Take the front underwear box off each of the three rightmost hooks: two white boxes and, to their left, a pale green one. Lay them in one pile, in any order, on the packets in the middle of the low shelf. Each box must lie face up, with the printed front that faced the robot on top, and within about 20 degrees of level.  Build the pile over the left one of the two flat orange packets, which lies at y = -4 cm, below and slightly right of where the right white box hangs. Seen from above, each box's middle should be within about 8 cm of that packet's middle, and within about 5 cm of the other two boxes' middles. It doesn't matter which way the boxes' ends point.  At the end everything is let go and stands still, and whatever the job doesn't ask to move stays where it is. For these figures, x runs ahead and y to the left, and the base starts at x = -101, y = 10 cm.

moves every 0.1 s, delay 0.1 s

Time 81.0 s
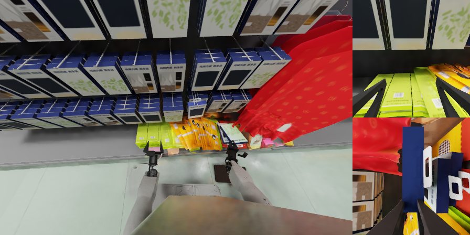C558 R616725334534516593505598481019e599648199 L461699324499486599600500501089e461648178 E500558

R508498514502503502500e484507511
R506497515502503502500e482507511
R503498514502504502500
R497501513501502503500
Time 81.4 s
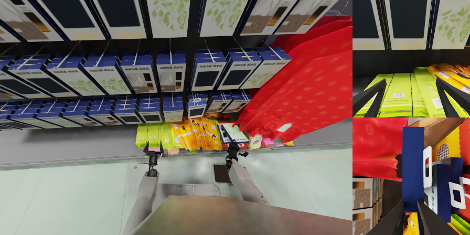C558 R620726337539516591502598481019e595650201 L461699324499486599600500501089e461648178 E500558

R500499512502502502500
R501497510e493504507
R504494508
R503493508
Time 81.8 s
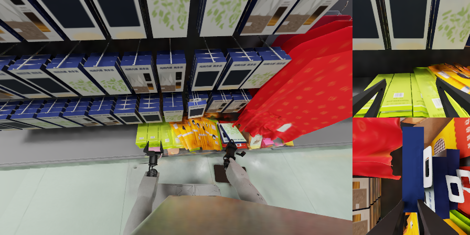C558 R619727338540518590499598481019e592651203 L461699324499486599600500501089e461648178 E500558

R501494507
R501494507 L501502500
R501494507
R501497505
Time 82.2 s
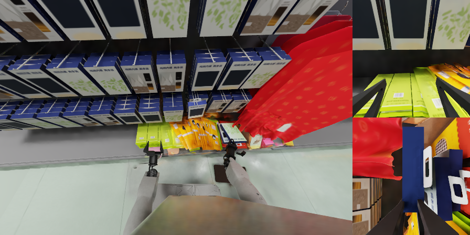C558 R619726339540517590499598482019e592651204 L461699324499486599600500501089e461648178 E500558

R501499502
hold
R501502499
R501502499
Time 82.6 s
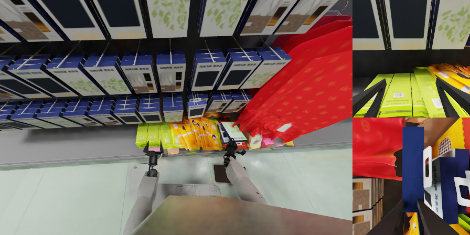C558 R619725340540516590499599483019e592651204 L461699324499486599600500501089e461648178 E500558

R500503499
R500503499
R500503499
R500502499
R500502499
R500502500
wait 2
R499508503
R499512505
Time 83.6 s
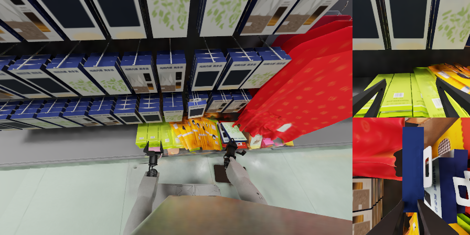C558 R619726339540516590500599483019e592651205 L461699324499486599600500501089e461648178 E500558

R499510506
R498508505
R497507505
R498509504
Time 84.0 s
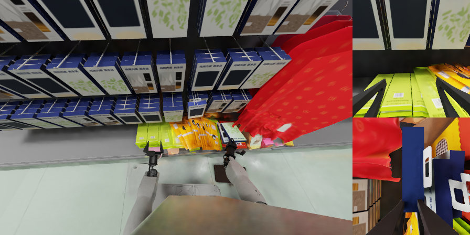C558 R620730341540516590500599483019e591651208 L461699324499486599600500501089e461648178 E500558

R498508504
R498508504
R498508505
R498507503e492503506
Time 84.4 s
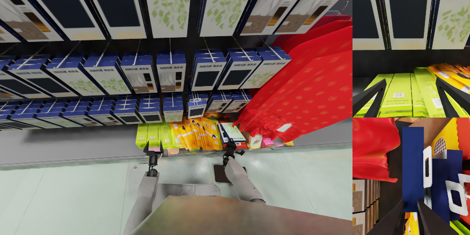C558 R620731342540515590500599484019e589651211 L461699324499486599600500501089e461648178 E500558

R498505501499500501515e493503502
R497505499499500501515
R497506499499500501511
R499506498
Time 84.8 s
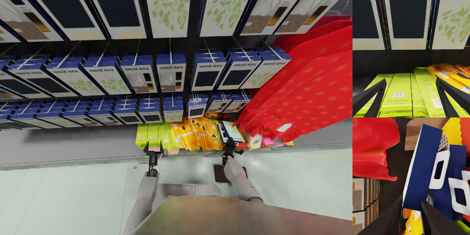C558 R619731343540514591500599484032e588652212 L461699324499486599600500501089e461648178 E500558

R500506498
R501505498
R500505499
R500504499
R500503499
hold
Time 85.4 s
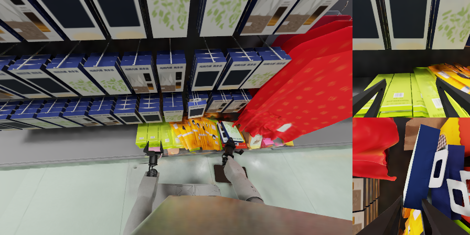C558 R619732343539515591500599484032e588652212 L461699324499486599600500501089e461648178 E500558

R500502500
R500502500
R500502500
R500502500
R500502500
hold
hold
R500502500
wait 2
R500499501493500502522
R501497503487500505522
R502491505486499506539
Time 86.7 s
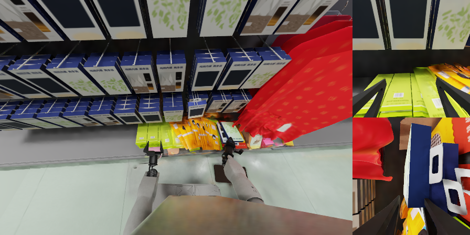C558 R618732344539526588495596474052e589651211 L461699324499486599600500501089e461648178 E500558

R506494504485500506529
R506493506485500506522
R504493507484500506509
R503496505484499506505
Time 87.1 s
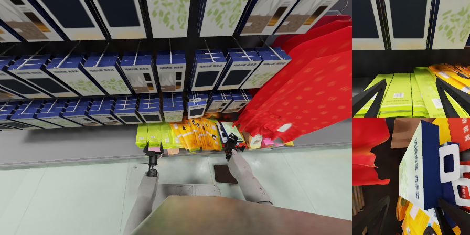C558 R619730346534550580486587452085e596650208 L461699324499486599600500501089e461648178 E500558

R503498504485500506500e509499506
R501500500486500506500e505500505
R499499498487500506500
R493497489489499505500
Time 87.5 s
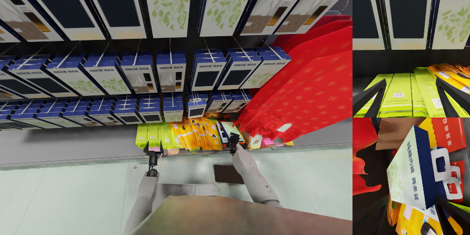C558 R620731344529570566478572434086e600649208 L461699324499486599600500501089e461648178 E500558

R491494483491500504500
R492489475496500501500
R489490468
R489494465e495500465
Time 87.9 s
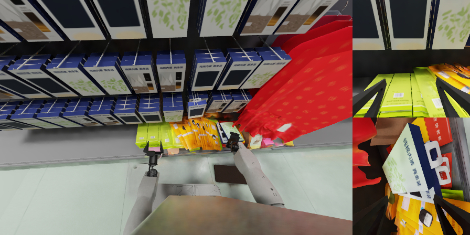C558 R615724338525574562476567430086e603648203 L461699324499486599600500501089e461648178 E500558

R493499476e493501477
R495498483
R492495487
R493493487
